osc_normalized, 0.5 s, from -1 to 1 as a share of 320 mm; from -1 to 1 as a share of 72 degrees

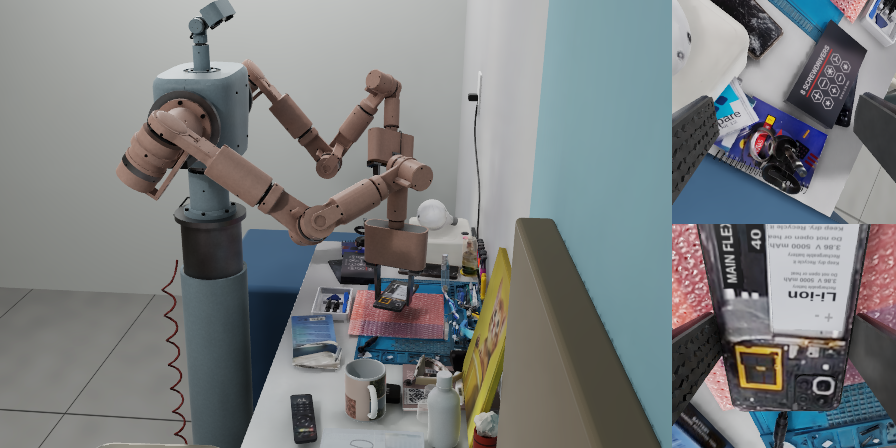R 481 -150 64, -1 1 -100, 95 -30 -1, 71. L 453 298 181, 1 -52 -85, -80 -52 31, 82. Camera 515 -1840 866, -10 93 -34, 99 10 0

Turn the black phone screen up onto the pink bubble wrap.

[-0.221, 0.366, 0.129, 0.458, 0.198, 0.178, -0.61, 0.000, 0.000, 0.000, 0.000, 0.000, 0.000, -1.00]
